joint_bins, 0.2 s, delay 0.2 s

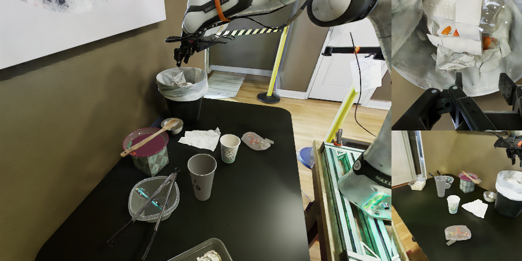R joints -11 37 -12 -77 7 140 -7, 787 -292 357, 41 -19 -89, 30 95 -6, 50. Camera 359 558 645, 32 -74 -60, -93 -38 -2

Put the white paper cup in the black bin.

132 112 127 101 113 143 115 145
